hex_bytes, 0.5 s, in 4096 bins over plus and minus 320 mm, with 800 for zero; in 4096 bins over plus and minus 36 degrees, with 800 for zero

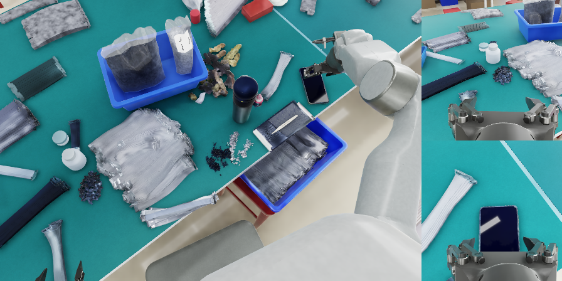R 403 1003 703, -4 95 32, 99 0 13, 88. L -380 870 22, -15 58 80, 98 -2 19, 89. Camera 1051, 0 92 40, 100 0 0

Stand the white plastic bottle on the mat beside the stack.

8197FE708804808802001800800800800800800000
